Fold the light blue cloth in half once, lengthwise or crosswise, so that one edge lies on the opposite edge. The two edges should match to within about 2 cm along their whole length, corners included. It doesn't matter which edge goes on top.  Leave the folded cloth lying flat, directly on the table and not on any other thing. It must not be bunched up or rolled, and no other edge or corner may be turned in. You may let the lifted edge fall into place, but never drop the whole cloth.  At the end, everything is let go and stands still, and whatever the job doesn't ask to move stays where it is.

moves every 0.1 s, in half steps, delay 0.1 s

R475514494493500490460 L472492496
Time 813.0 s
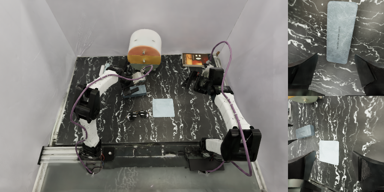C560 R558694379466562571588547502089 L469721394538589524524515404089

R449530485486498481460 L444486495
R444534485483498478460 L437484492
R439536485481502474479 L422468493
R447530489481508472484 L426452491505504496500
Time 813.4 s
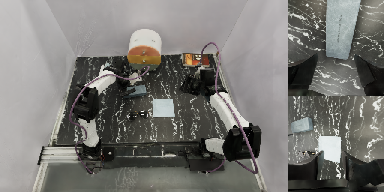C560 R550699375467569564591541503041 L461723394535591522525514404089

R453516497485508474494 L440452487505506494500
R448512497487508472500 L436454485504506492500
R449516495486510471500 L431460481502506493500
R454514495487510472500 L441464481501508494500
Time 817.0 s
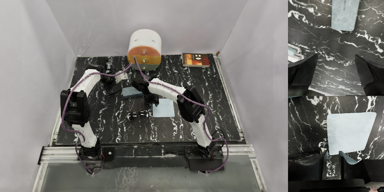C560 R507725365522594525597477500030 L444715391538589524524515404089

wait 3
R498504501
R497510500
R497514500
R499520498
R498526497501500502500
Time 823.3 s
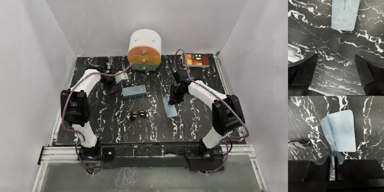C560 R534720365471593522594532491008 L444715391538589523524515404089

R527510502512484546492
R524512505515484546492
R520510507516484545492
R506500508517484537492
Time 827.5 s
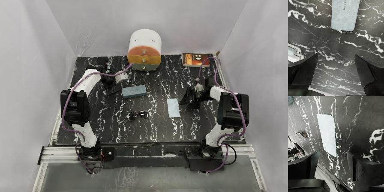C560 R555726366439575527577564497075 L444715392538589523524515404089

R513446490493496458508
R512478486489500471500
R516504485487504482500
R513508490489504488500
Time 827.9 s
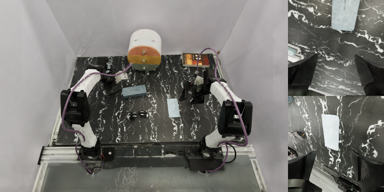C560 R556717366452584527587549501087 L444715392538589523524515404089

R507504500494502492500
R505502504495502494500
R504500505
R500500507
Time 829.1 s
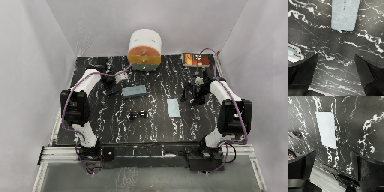C560 R558718366457587524589545497087 L444715392538589523524515404089

hold
hold
hold
hold
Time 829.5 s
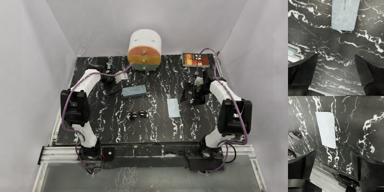C560 R558718366457587524589545497087 L444715392538589523524515404089

hold
hold
hold
hold
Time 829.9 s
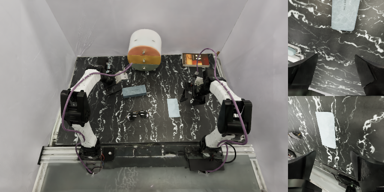C560 R558718366457587524589545497087 L444715392538589523524515404089

done
